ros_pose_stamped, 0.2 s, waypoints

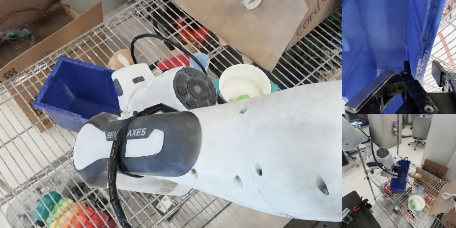R 694 219 115, 45 24 -86, -57 82 -8, 37. Camera 337 332 855, 38 -28 -88, -60 -80 0
pose: {position: {x: 0.6944, y: 0.2192, z: 0.1149}, orientation: {x: -0.301, y: 0.916, z: 0.043, w: 0.262}}
gripper: {position: 0.0374}

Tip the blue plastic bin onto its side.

pose: {position: {x: 0.6975, y: 0.2152, z: 0.1170}, orientation: {x: -0.298, y: 0.915, z: 0.032, w: 0.269}}
gripper: {position: 0.0000}
